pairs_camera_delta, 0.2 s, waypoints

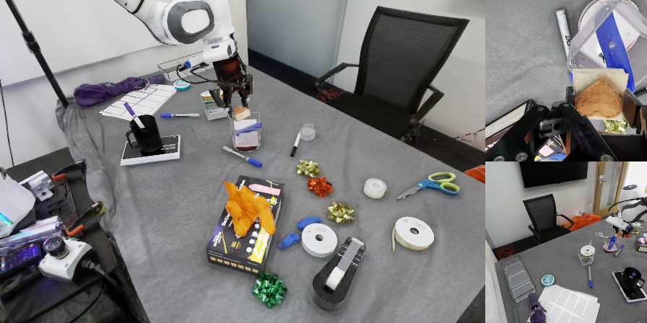R -12 -154 832, 23 81 53, 80 -47 37, 51. Camera 604, -5 -74 -67

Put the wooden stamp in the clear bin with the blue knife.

position x=+10 y=-16 z=+37 rotation rx=-6.9 ry=-5.8 rz=-5.4 grip=-39
